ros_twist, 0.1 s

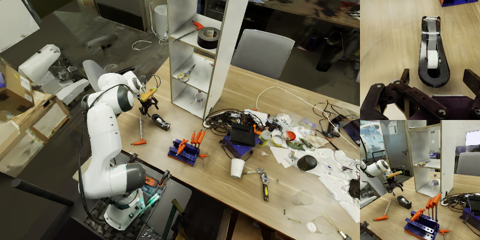R 555 225 104, -8 -61 -79, -99 13 0, 83. Camera -58 -324 1236, 48 26 -83, 49 -87 1

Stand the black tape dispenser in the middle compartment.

twist: {linear: {x: -0.003, y: -0.010, z: -0.013}, angular: {x: 0.00, y: 0.00, z: 0.00}}
gripper: {position: 0.083}
